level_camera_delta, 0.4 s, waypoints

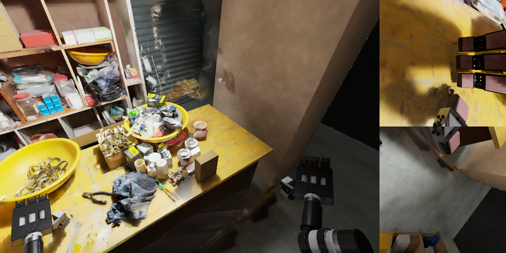R 458 671 418, -21 62 76, 97 6 21, 117, tips -37 85 167, 69 210 227, 67 239 202, 64 257 170. L -596 796 351, 23 59 77, 97 -12 -19, 26, tips -20 -99 156, -34 -122 142, -40 -143 118, -39 -162 93. Base. Camera 816, 0 62 78, 100 0 0

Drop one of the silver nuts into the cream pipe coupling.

R500500500500499500500t499500499i499500500m498500500r499500500 L501503502500500500501t500500500i500499501m500499501r500499501 B500500500
